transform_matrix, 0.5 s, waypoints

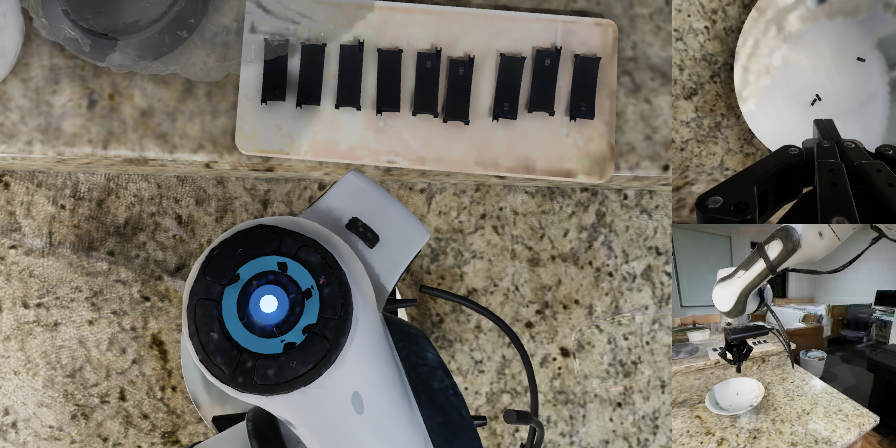R 564 242 113, 1 -4 -100, -11 99 -4, 2. Camera 554 222 803, 12 1 -99, 3 -100 -1
matrix: -0.994 -0.109 0.013 0.564 -0.109 0.993 -0.036 0.242 -0.009 -0.037 -0.999 0.113; gripper: 0.002

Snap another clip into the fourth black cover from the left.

matrix: -1.000 0.000 -0.003 0.724 0.000 1.000 0.003 0.194 0.003 0.003 -1.000 0.195; gripper: 0.001
